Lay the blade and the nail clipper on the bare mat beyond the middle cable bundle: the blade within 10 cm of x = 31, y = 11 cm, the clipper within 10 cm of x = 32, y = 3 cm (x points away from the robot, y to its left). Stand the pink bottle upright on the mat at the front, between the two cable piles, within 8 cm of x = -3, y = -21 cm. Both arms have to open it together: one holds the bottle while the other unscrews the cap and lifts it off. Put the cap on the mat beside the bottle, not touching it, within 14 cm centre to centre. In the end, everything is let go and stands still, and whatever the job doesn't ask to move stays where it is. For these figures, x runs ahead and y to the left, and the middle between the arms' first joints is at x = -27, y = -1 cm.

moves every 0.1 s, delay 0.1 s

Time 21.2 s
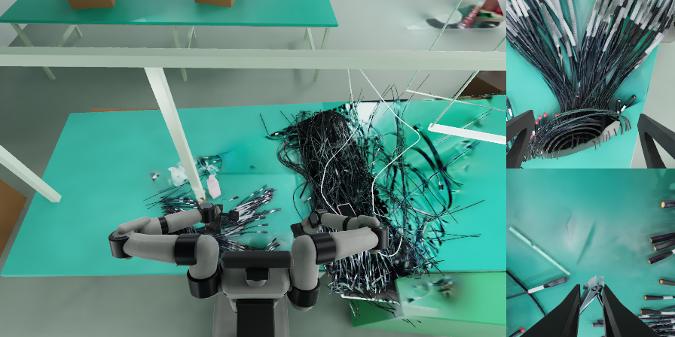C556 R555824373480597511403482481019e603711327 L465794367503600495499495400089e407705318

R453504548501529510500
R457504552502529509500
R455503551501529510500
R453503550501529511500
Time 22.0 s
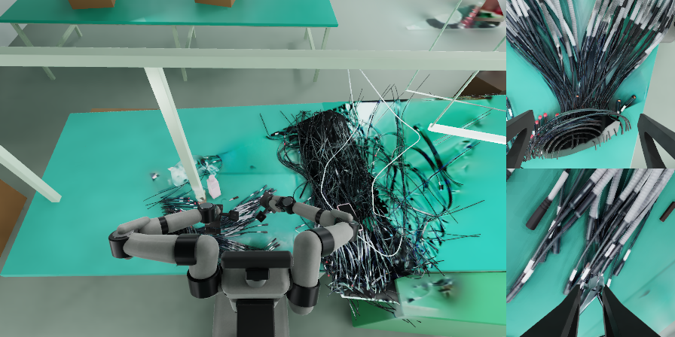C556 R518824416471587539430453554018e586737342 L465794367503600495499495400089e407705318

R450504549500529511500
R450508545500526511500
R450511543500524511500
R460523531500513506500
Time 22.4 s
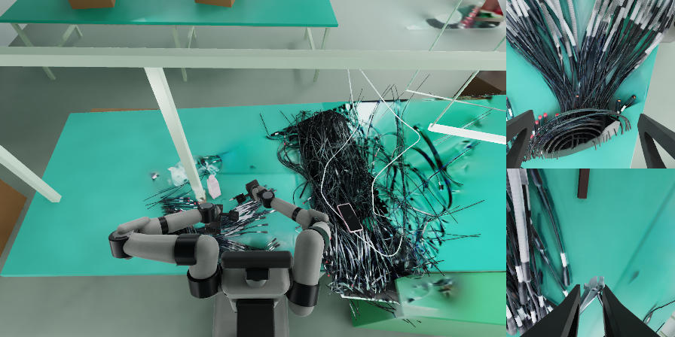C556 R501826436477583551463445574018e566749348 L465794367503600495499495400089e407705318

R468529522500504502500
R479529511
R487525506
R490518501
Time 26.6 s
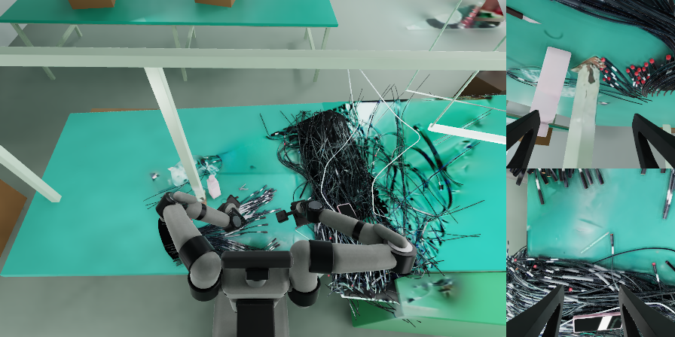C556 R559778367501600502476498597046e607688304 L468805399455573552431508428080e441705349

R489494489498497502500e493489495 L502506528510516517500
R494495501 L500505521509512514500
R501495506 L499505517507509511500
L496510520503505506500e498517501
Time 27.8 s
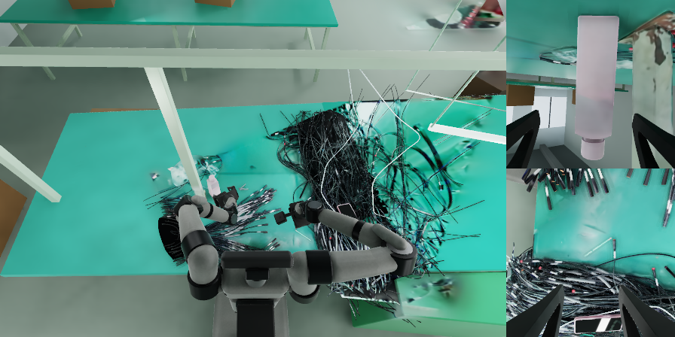C556 R555776363499600499473500596046e604683302 L464814425455554571416501446080e448719353

L495502497
L496501498
L496501498
L497501498
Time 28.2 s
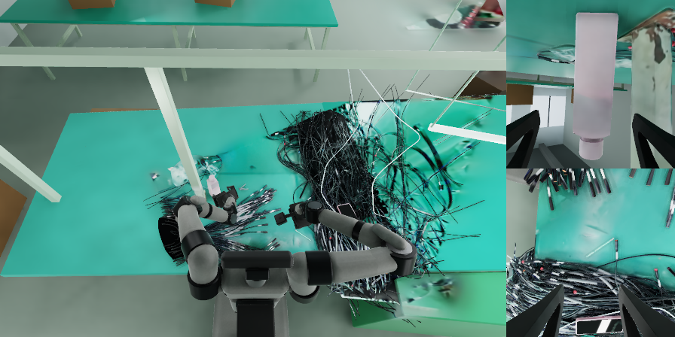C556 R555777364499600500473500596046e604683302 L463814424454554571416501445080e447719353

L497501499
hold
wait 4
L495503505
L491507511
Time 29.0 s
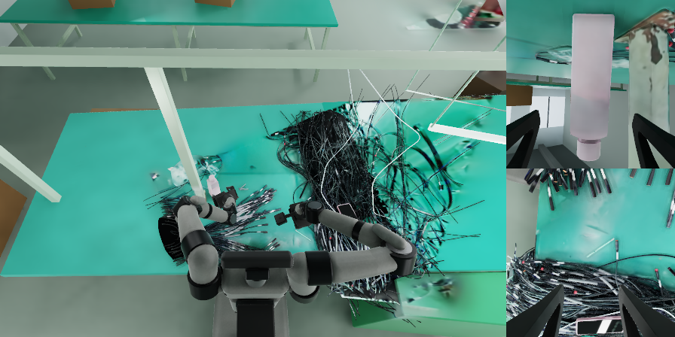C556 R555777363499600499473500596046e604683302 L463815424454555570416499445080e447720353

L486512520
L484514526
L487512523
L491510517
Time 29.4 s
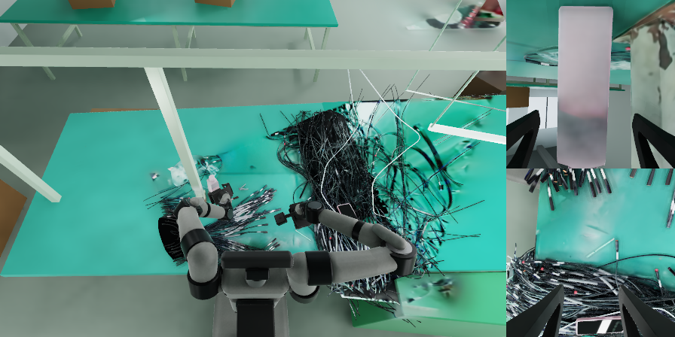C556 R555777363499600499473500596046e604683302 L454819432452554569418498443080e447724353

L498506513
L501505511
L503502507501502498492
L505501504501502499492
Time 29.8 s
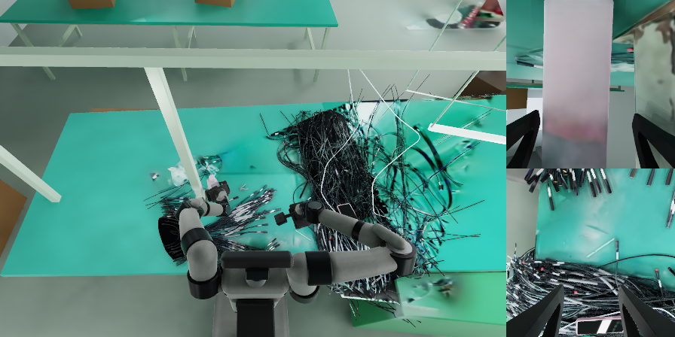C556 R555777363499600499473500596046e604683302 L452821436452554569417499444078e448727353

L505500502501501499485
L505500502501501499485
L504499502501501499485
L504499502501501499485
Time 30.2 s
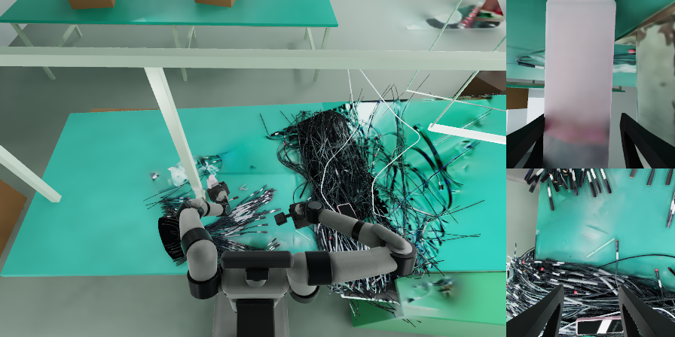C556 R555777363499600499473500596046e604683302 L452821436452554569417499444054e448727353

L504499502501501499485
L502500501500501500485
L500500500500500500485
L500499501500500500485
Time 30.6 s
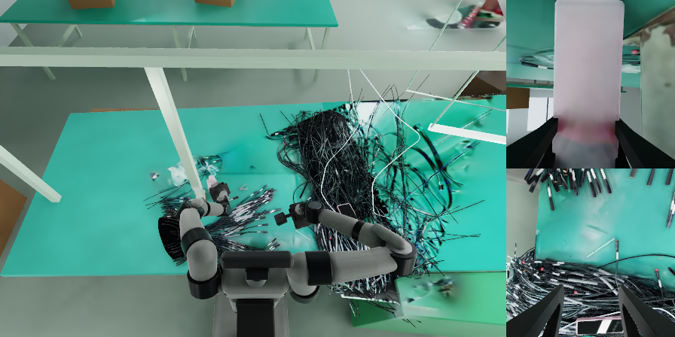C556 R555777363499600499473500596046e604683302 L453821436453554570417500445039e448727353

L500500501500500500485
L500500500500500500492
L500499500500500500492
L500500500500500500492
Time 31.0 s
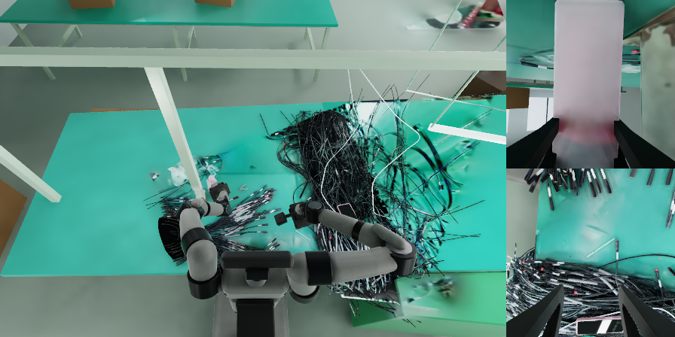C556 R555777363499600499473500596046e604683302 L453821436453554570417500444038e448727353

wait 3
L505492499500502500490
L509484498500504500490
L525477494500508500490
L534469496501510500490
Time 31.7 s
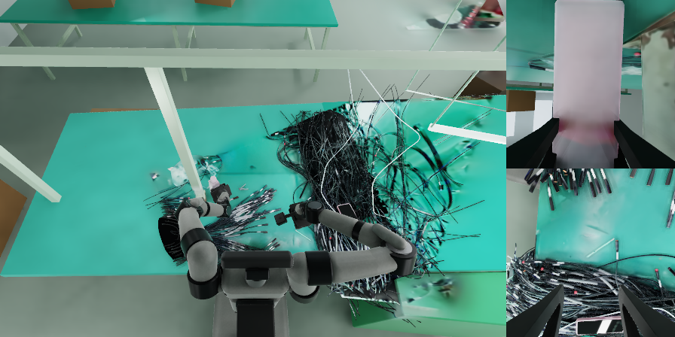C556 R555777363499600499473500596046e604683302 L459820433459557571413499451038e448723353

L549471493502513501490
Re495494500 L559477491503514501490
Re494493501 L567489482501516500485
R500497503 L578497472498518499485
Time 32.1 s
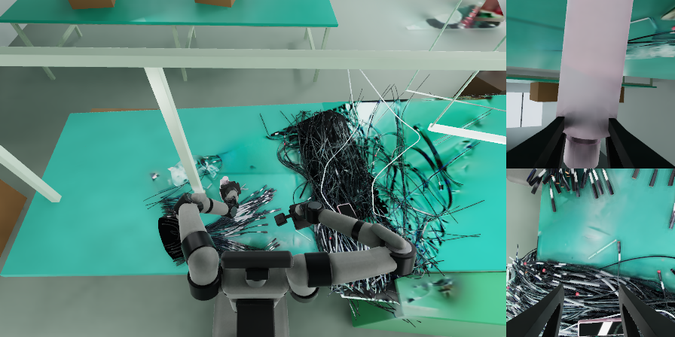C556 R556777362499600498473502596046e603682302 L479809431473554580405500468023e450716354

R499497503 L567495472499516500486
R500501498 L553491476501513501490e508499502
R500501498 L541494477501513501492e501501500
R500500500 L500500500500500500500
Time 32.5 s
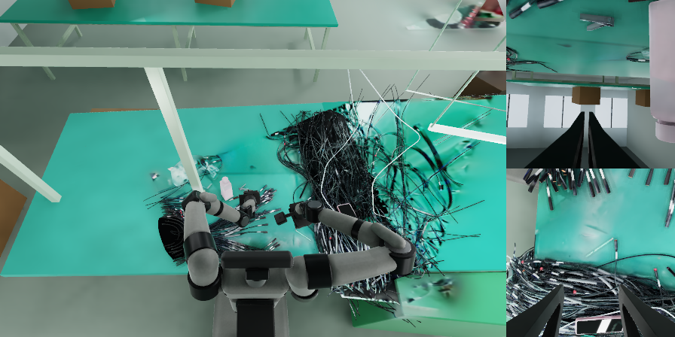C556 R555776364499600500473500596046e602681302 L502807422490554584401501487002e455715355

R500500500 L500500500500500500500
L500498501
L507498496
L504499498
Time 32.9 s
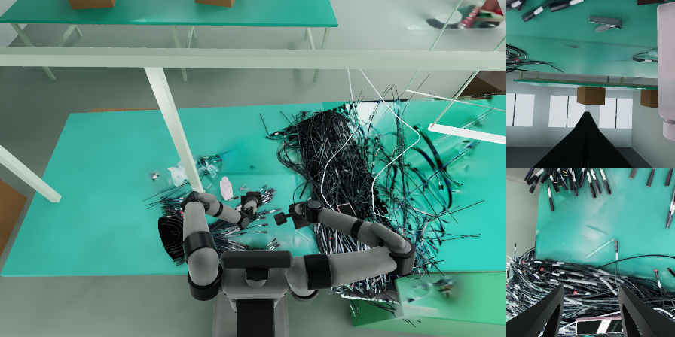C556 R555776364499600499473500596046e602681302 L504808421492554584401502489000e455716355

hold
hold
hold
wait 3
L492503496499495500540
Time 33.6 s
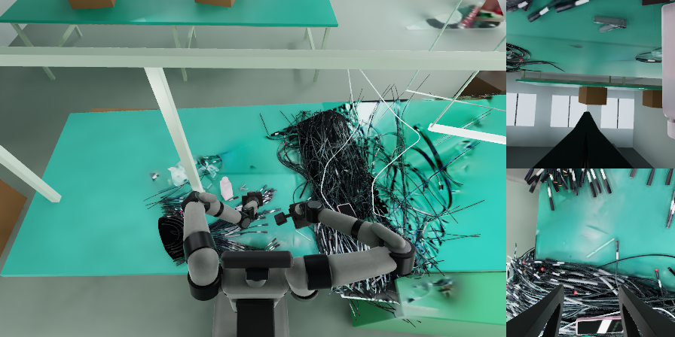C556 R555776363499600499473500596046e602681302 L504807421492554584401502490000e455716355

L484505493499491500540
L469510491498483500540
L456514490497477501540
L454516491496477500536e486515496
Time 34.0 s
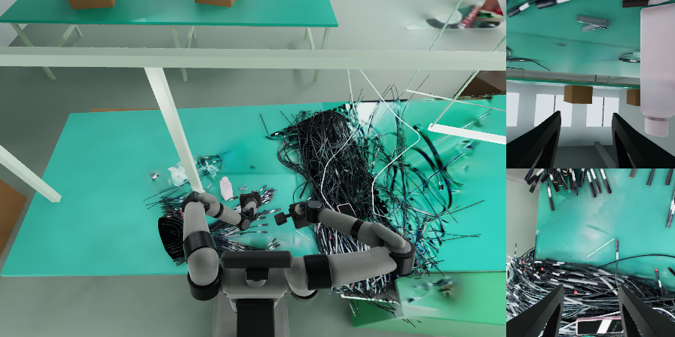C556 R555777363499600499473500596046e602681302 L497808419480554582403501475051e454717355

L460513495496480500521e486514496
L470509500498485500507
L478506501499489500500
L488505500499493500500
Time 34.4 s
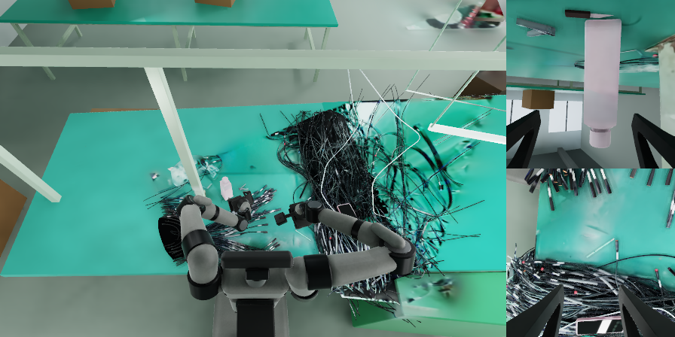C556 R555777363499600499473500596046e602681302 L484812417461557573412500453079e450721354

L494503499499496500500
L496502499
L497502499
L497502499
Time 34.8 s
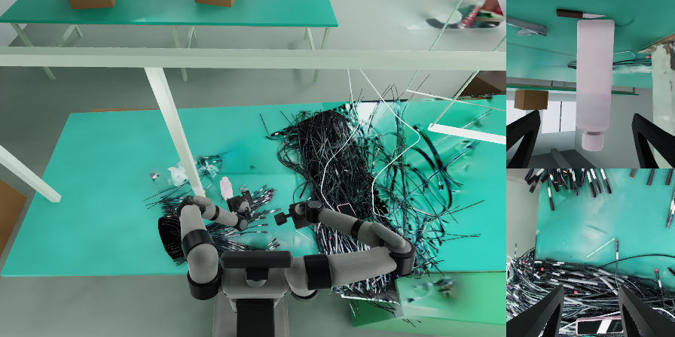C556 R555777363499600499473500596046e602681302 L483813417460557572413500451079e450721354

L497501499
L498501500
hold
hold
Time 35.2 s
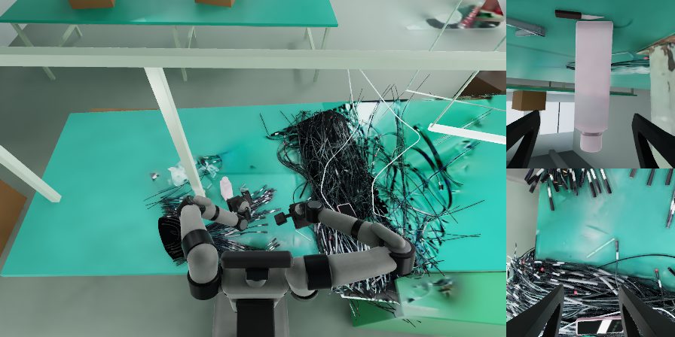C556 R555777363499600499473500596046e602681302 L483813417459557571413500450079e450722354

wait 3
L494503507
L488506514500499500500
L481510526
L478514532
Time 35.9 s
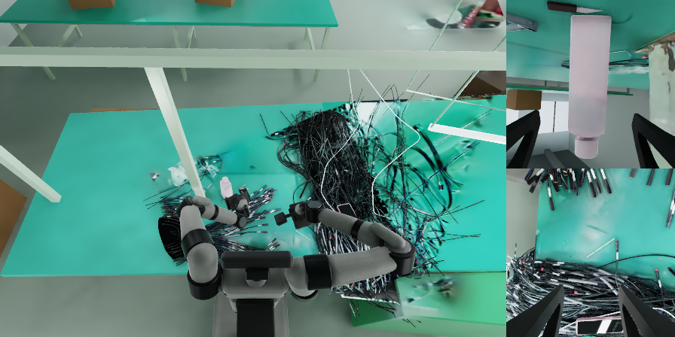C556 R555777363499600499473500596046e602681302 L478814423457557570415500448079e449723354

L481513529
L486512523
L494510515
L497507511
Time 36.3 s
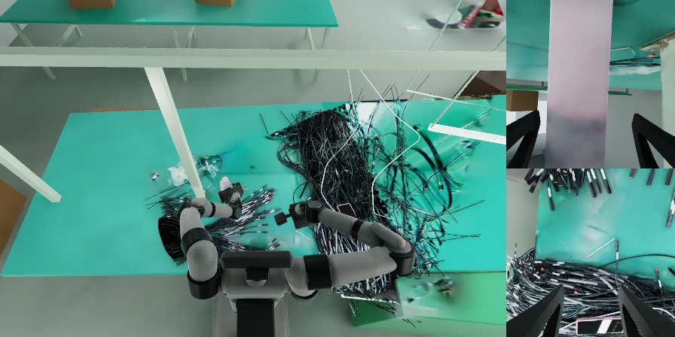C556 R555777363499600499473500596046e602681302 L469818432456556570415499447079e449727353

L504504505499502499492
L507502502500502499492
L507501501500502499485
L505500501500502499485
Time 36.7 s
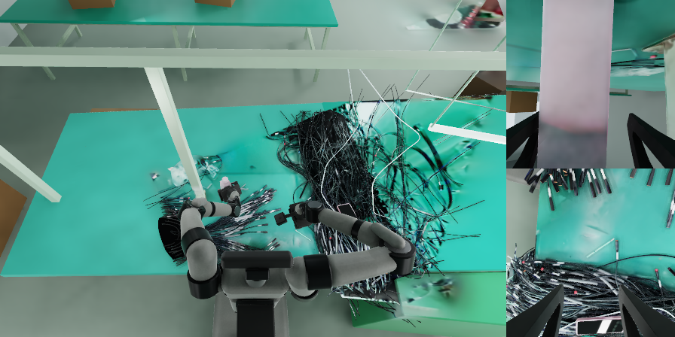C556 R555777363499600499473500596046e602681302 L469820434456557569415499447067e449728353

L504499501500501499485
L505500501500502499485
L504500501500501499485
L502500500500501500485
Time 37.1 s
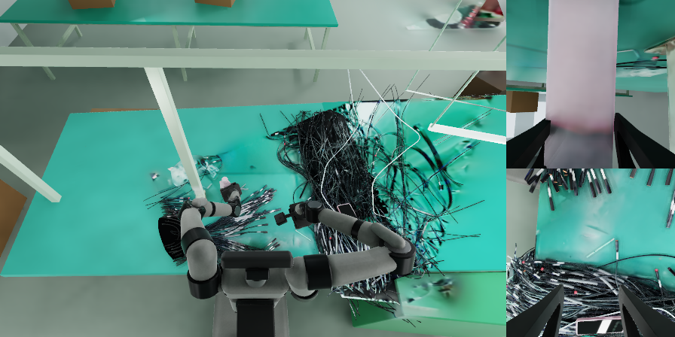C556 R555777363499600499473500596046e602681302 L469819434457557570415500447044e450728353

L501500500500500500485
L500500500500500500485
L500500500500500500485
L501500500500500500492
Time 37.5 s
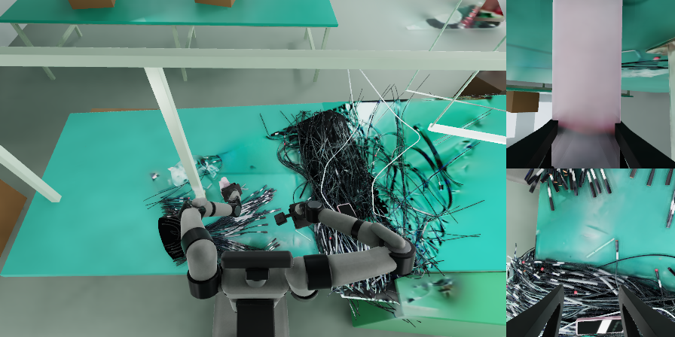C556 R555777363499600499473500596046e602681302 L470819434457557570415500448037e450728353

L500500500500500500492
L500500500500500500492
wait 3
L504492499500503500490
L508483497500505500490
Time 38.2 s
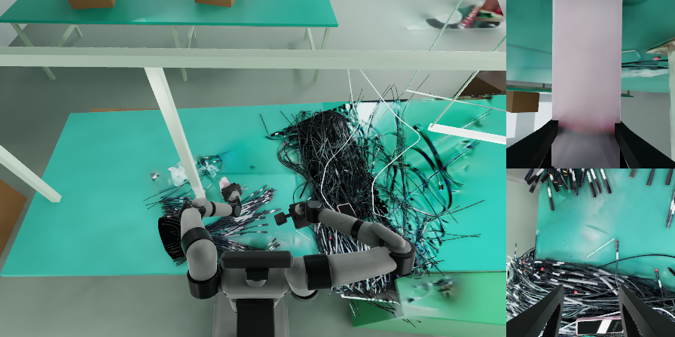C556 R555777363499600499473500596046e602681302 L470819434457558570415500448037e449727353

L524475492500510500490
L533467492502512500490
L548469487503516500490
L557475482503518501490
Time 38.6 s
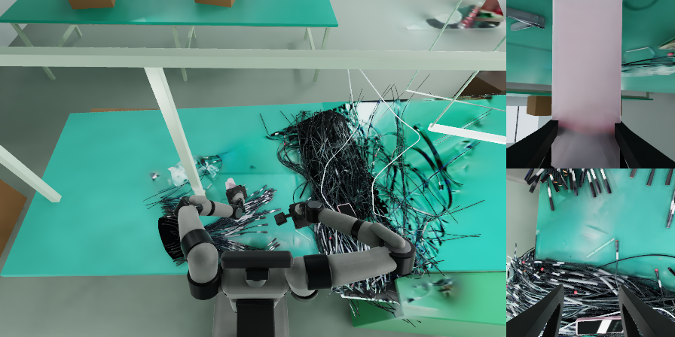C556 R555777363499600499473500596046e602681302 L483812428471559575407499464037e449720354

Re495494501 L558483477502517500490
Re495494501 L555486475502516500490
R500498503 L541489478502514500490
R500498503 L531491481502513500490
